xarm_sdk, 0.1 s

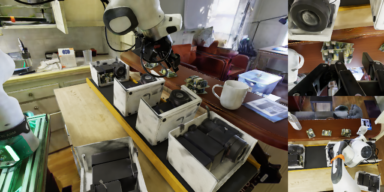R 648 -63 290, 56 17 -81, -16 98 9, 38. Camera 313 -607 496, 32 81 -49, 94 -35 3
arm.set_servo_cartesian([647.9, -63.2, 289.9, 173.8, 35.0, -174.1])
arm.set_gripper_position(361)

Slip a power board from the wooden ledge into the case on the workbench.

arm.set_servo_cartesian([730.3, -28.0, 246.5, 179.1, 35.0, -172.5])
arm.set_gripper_position(355)
